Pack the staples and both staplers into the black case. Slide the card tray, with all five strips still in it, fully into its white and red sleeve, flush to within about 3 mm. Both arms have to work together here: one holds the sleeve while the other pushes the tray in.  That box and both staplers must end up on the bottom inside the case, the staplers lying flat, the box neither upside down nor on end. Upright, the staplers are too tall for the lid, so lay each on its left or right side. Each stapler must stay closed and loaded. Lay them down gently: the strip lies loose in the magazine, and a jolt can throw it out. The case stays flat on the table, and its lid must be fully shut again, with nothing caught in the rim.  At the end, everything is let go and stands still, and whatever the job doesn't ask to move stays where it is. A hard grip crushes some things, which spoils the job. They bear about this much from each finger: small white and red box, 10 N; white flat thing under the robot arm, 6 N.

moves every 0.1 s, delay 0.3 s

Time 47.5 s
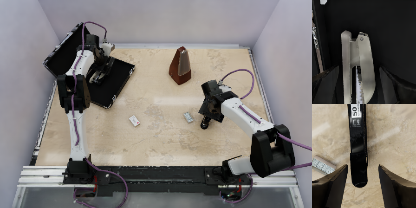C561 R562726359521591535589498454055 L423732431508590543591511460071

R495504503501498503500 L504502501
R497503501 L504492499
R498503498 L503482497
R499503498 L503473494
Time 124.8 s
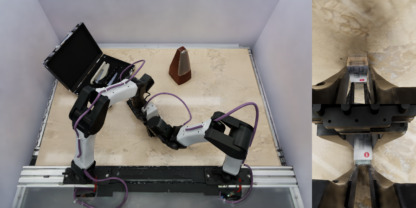C561 R488734354453555569583501556021 L483737362501600501583498556031

R504504499
R503504499
R503504499
R503503499
R503503499
R503504499
R503504499
R503503499
R502503500
R501504502
R500503504
R499503504
R498504504
R497504503
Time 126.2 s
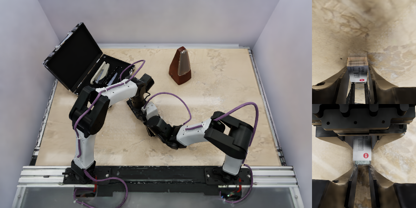C561 R488734355454556569583501556021 L483737362501600501583498556031

R497503501
R498503499
R499503499
R499503499
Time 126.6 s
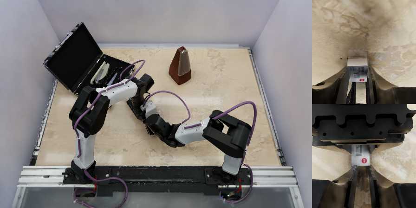C561 R488735356454556569583500555021 L483737362501600501583498556031

R499503499
R499503499
R499503499
R499503499
R499503499
R499503499
R499503499
R498503499
R499503499
R504496492
R509489484
R516480476498499500506
R522470468498499501506
R517468472
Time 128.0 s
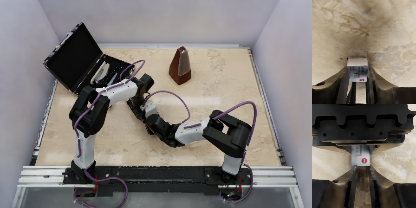C561 R488735356455556569583499555021 L483737362501600501583498556031

R512456471502500506510 L499488499
R511447472503501509510 L499476498
R517440468504502510517 L489463504500497500500
R520435468504503511511 L482450512501494499500
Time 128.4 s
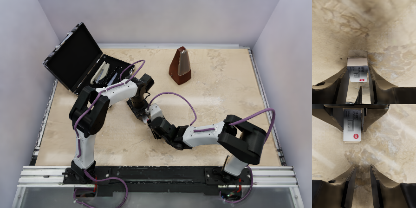C561 R497732348458563565582495557029 L483737362501600501583498556031

R514451478504504510507 L479444528506491495500
R507470489503504507500 L478442541511489492500
R501485497502504506500 L476443542513489491500
R496487500503503507500 L486450536513492491500
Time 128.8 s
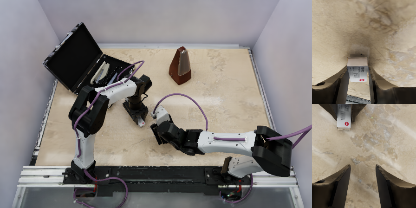C561 R503717338455561565581498558046 L474734358493599490580512558031

R491483501504503509500 L486453536514492491500
R489481502504503511500 L484455538514492492500
R489482502504502510500 L478453542514490492500
R489482502504502510500 L473453546515489492500
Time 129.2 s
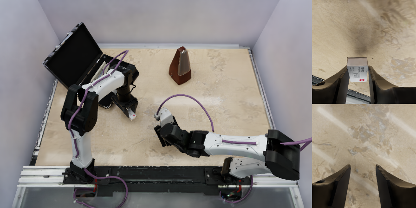C561 R506718337458563565582495557046 L464727363493599488573513567031

R491484503503501509500 L471457545515488493500
R493490502502500506500 L474463540515490493500
R496496501 L473468540514490494500
L471473542514490495500
